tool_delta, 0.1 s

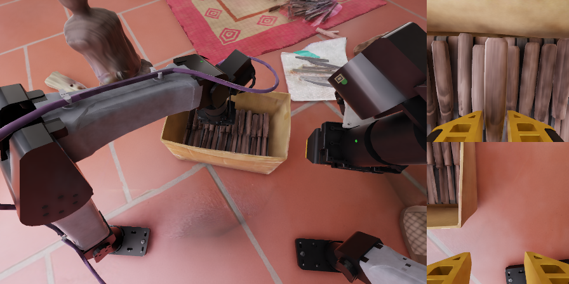R 208 318 125, 6 96 28, 99 -1 -16, 38. L -3 450 294, 5 94 34, 99 0 -15, 16. Camera 559, -4 90 43, 100 4 0

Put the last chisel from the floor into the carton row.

R500500500500500500501 L496501512500500500484
